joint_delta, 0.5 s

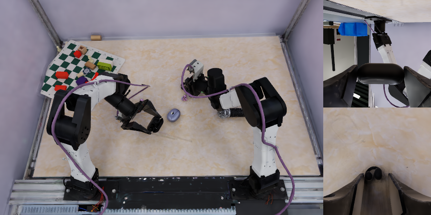R joints 20 120 56 42 -25 -11, 462 -68 19, 63 69 -36, 73 -68 -1, 37. L joints -17 107 70 -69 52 -71, 221 75 121, -42 -70 -58, 87 -49 -3, 69. Camera -156 10 960, 47 3 -88, 0 -100 -4

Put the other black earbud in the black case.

R506507513491506502501 L500500500500500500459
